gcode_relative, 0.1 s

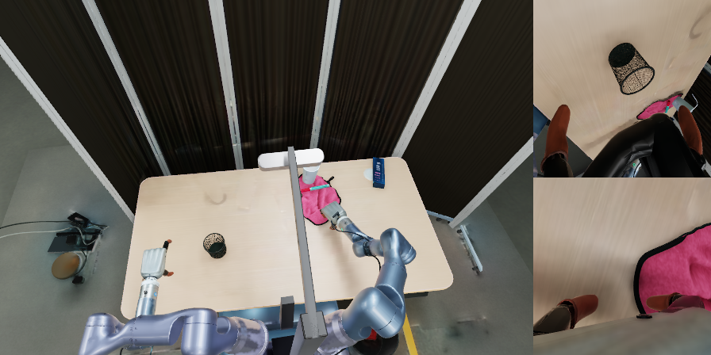R 500 -246 50, -4 19 -98, 95 32 2, 48, tips -7 93 123, -17 132 144, -21 86 87, -36 86 75, -51 88 65. L 321 409 217, 37 -54 -75, 89 -1 45, 104, tips 34 64 135, 45 156 135, 39 78 83, 51 81 67, 66 79 55. Camera -162 50 1397, 57 -2 -82, -7 -100 -3

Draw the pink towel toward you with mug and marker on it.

T1 G91 G1 X2.5 Y2.0 Z-3.7 A0.2 B0.1 C-0.2 S45.6
T2 G91 G1 X0.0 Y0.0 Z0.0 A0.0 B0.0 C0.0 S103.3
